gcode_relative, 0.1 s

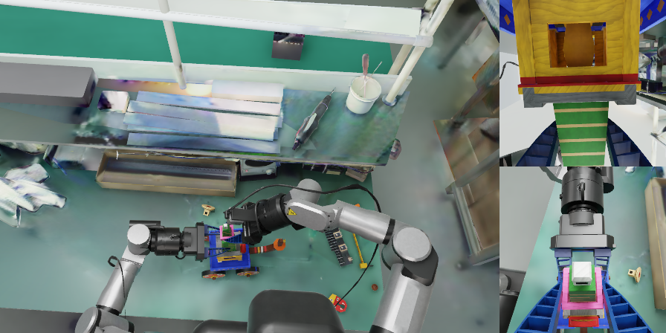R 350 113 324, -12 70 -70, 99 15 -2, 42. L 348 125 224, 13 -96 -26, 99 14 0, 45. Camera 57 56 1356, 45 1 -89, 6 -100 2

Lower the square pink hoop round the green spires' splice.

T1 G91 G1 X0.0 Y0.0 Z-3.9 A0.0 B0.0 C0.0 S27.8
T2 G91 G1 X0.0 Y0.0 Z0.0 A0.0 B0.0 C0.0 S36.4
